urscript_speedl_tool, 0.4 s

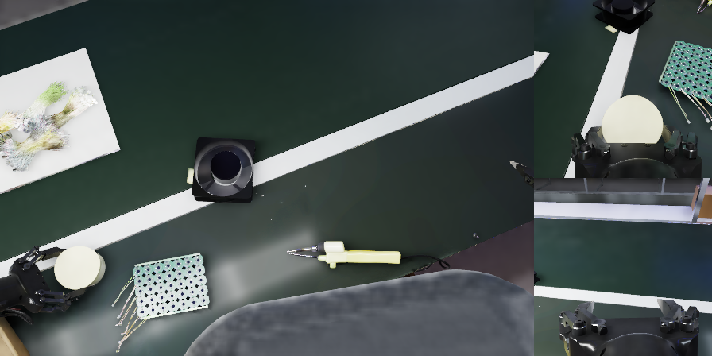R 404 709 259, -45 58 68, 84 2 53, 88. L -342 930 107, 53 77 35, 57 -2 -82, 77. Camera 954, 0 96 29, 100 0 0

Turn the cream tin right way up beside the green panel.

speedl(in_tool([0.010, -0.040, 0.023, 0.11, 0.07, 0.05]), a=5) # right
rq_move(0) # right
speedl(in_tool([0.043, 0.001, -0.040, -0.02, 0.02, -0.03]), a=5) # left
rq_move(147) # left
